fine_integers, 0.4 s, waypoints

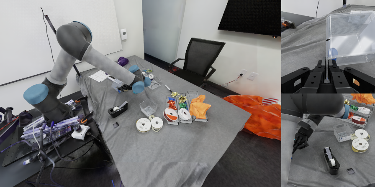R 490 -13 65, -55 73 -41, 81 58 -7, 3. Camera 272 -718 627, 39 63 -67, 82 -57 -6
49023,-1295,6511,-9694,-17843,-5457,299

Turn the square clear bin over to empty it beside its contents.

47425,621,9035,-9144,-16682,-5825,44
